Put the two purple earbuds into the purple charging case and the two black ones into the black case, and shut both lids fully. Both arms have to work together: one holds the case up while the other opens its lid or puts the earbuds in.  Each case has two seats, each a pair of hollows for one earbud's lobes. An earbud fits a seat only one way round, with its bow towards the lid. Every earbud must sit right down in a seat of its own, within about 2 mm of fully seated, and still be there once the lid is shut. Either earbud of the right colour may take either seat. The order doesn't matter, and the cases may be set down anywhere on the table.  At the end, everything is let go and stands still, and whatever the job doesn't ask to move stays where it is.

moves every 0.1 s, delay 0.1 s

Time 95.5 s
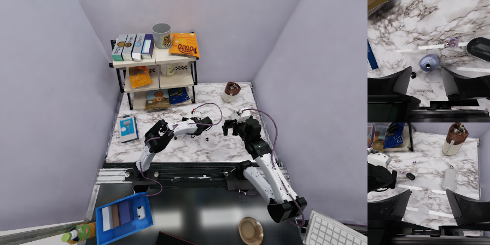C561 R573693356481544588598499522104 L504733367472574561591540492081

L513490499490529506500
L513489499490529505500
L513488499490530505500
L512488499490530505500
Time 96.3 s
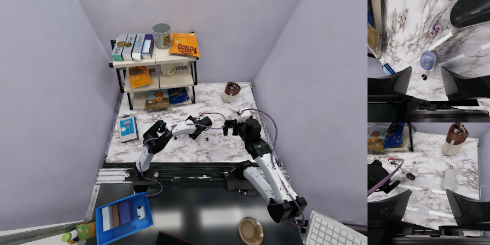C561 R573693356481544588598499522104 L505733366484582555565551443081

L510489500490529505500
L510488500490529505500
L510488500490530505500
L509488500490530505500
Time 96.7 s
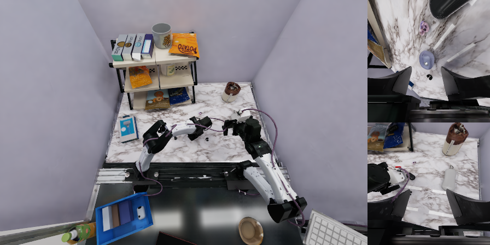C561 R573693356481544588598499522104 L506733365488585551543550425081

L508488500490530505500
L508487499490529505500
L507487499490529505500
L507487499490529506500
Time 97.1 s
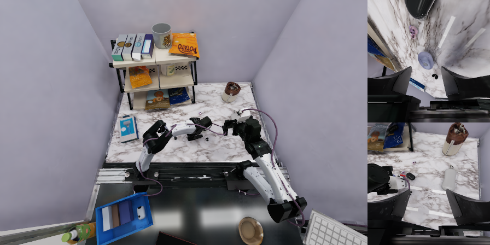C561 R573693356481544588598499522104 L506734364491589545517546413081

L507487500490529505500
L507486500490529505500
L508486501490529505500
L509486502490529504500
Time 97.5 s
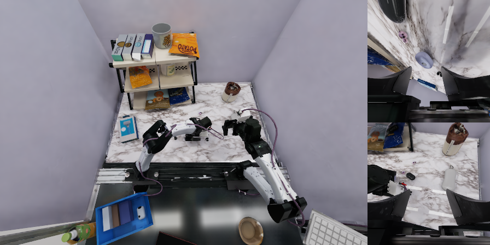C561 R573693356481544588598499522104 L505734363491592539490538408081

L509485502490529504500
L510485503489529504500
L511485503489529504500
L510486503489529504500
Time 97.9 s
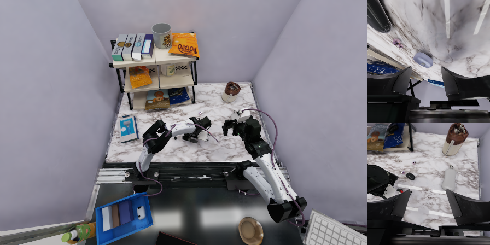C561 R573693356481544588598499522104 L505733363490594533464527411081

L509489502489529504500
L507492500488529505500
L508493500488529506500
L508493500488528506500
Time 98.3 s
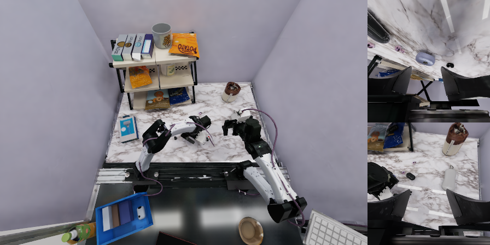C561 R573693356481544588598499522104 L505732363489595528441517421081

L508495500488528506500
L506499499488527507500
L505502498489520504500
L505502499491513502500
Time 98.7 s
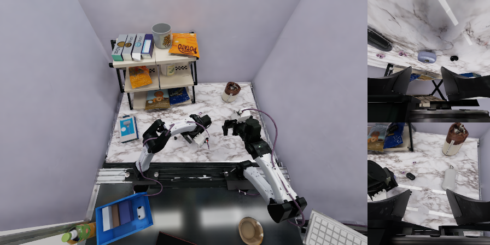C561 R573693356481544588598499522104 L506730364487596525423506436081

L506501499493507499500
L507500500494504497500
L507500500495503496500
L507500499495502496500
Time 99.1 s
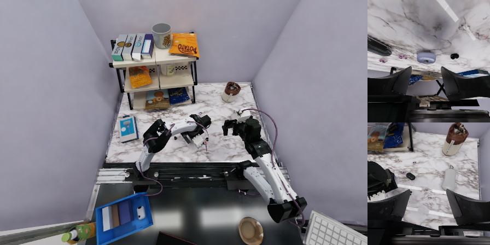C561 R573693356481544588598499522104 L506731363486596523420503440081

L506500499495501497500
L505500499497501498500
L502501498
L499502498
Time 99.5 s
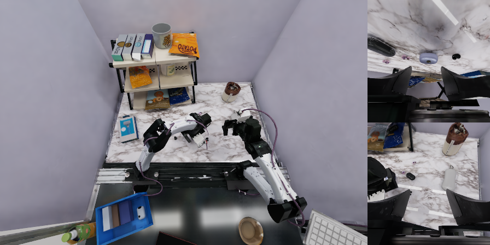C561 R573693356481544588598499522104 L508730364489597520419503441081

L499501498
L498501499
L498501499
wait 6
L498501500499504502500
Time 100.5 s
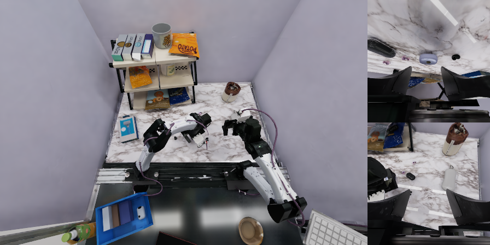C561 R573693356481544588598499522104 L508730363489598519419503441081

L499500500497509504500
L499500500498508503500
L500500500498506503500
L501499501499504501500
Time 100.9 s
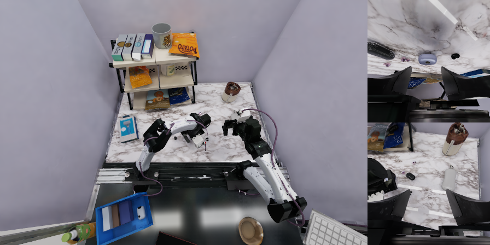C561 R573693356481544588598499522104 L507731363488598518416500445081

hold
hold
hold
hold
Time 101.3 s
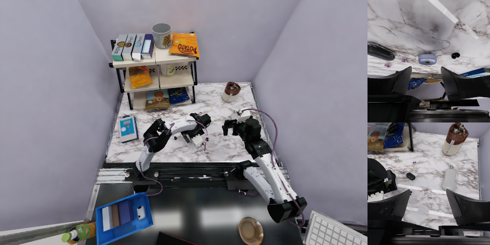C561 R573693356481544588598499522104 L507731363488598518415499447081

hold
hold
L501499501
L501499502
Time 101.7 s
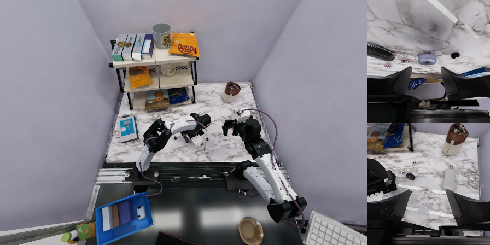C561 R573693356481544588598499522104 L507731363487598518415498448081

L502499502
L502498502
L502499501
hold
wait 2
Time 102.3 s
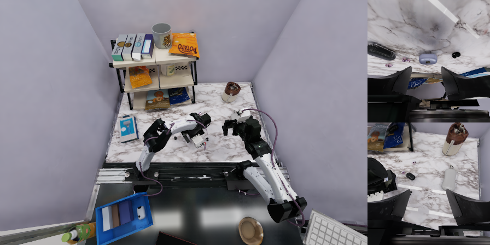C561 R573693356481544588598499522104 L507730363488598518415499448081

L497505503
L494511507
L494517508
L495522506
L496522501
L498521498
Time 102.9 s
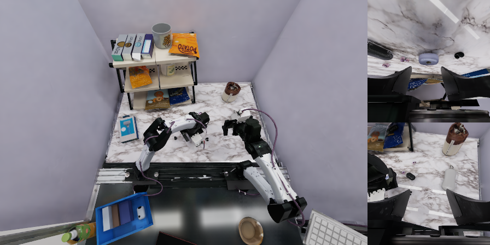C561 R573693356481544588598499522104 L506733366488598518415500447081

L498518498
L498516499
L498517498
L498514498
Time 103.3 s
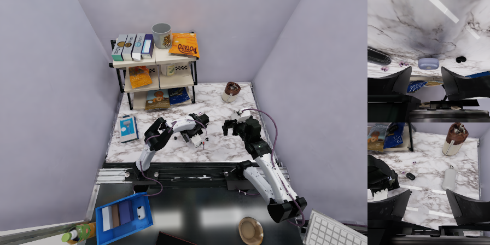C561 R573693356481544588598499522104 L506737366488598518415500447081

L497515498
L496515498
L496514498
L496512497
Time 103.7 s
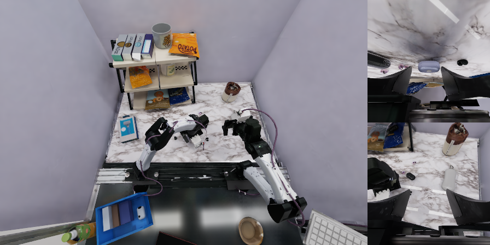C561 R573693356481544588598499522104 L506739366488598518415499447081

L497509497
L496507497
L496507497
L496507496
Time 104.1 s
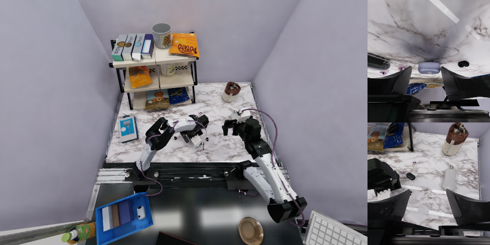C561 R573693356481544588598499522104 L506740367488598519415500447081

L496506497
L498503498
hold
hold
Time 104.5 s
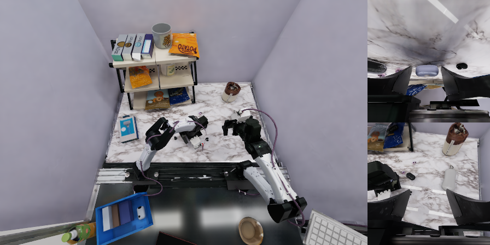C561 R573693356481544588598499522104 L505742366487598518415498448081

hold
L500500500500499500460
L500500500500499500460
L500499500500499500460
